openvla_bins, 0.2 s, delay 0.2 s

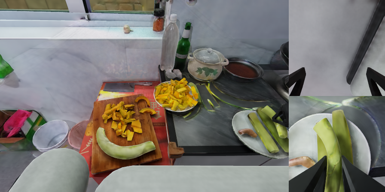R 465 81 493, 4 29 96, 100 5 -6, 21. L -320 625 637, 0 70 72, 97 -18 18, 89. Base. Camera 508, 0 -70 -71

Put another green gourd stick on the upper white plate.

128 130 128 127 128 128 24 128 128 128 128 128 128 252 128 128 128
